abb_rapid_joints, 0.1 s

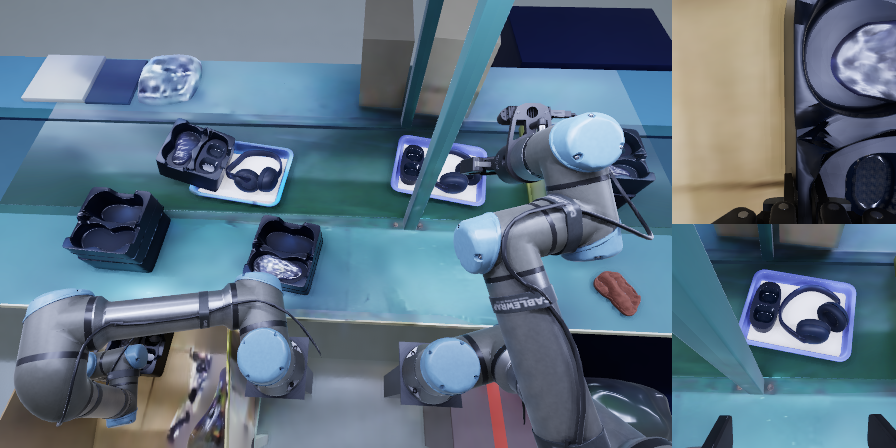R joints -73 -53 -110 -78 84 14, 372 -266 447, 51 2 -86, 2 -100 0, 88. L joints 15 -162 -98 -11 89 16, -12 791 -346, 4 1 -100, 100 -3 4, 12. Camera -96 33 1068, 46 3 -89, 5 -100 -1
T_ROB_R: MoveAbsJ [-72.6,-53.5,-110.2,-78.0,83.6,14.0], vmax, fine, tool0;
T_ROB_R: g_MoveTo 87.6;
T_ROB_L: MoveAbsJ [14.9,-162.4,-98.1,-10.8,89.1,16.4], vmax, fine, tool0;
T_ROB_L: g_MoveTo 11.5;

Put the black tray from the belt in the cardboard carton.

T_ROB_L: g_MoveTo 4.2;
